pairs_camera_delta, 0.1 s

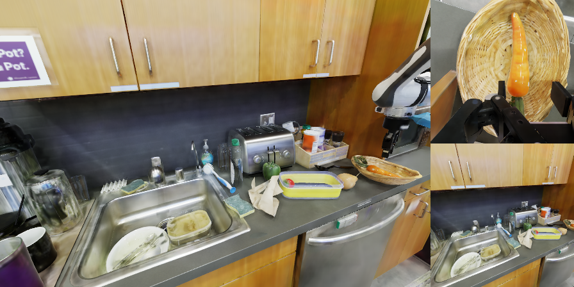R 753 44 757, 8 93 35, -80 27 -53, 56. Camera 485, -6 -94 -34

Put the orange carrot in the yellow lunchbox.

position x=-8 y=+3 z=+11 rotation rx=-0.5 ry=-1.2 rz=+0.6
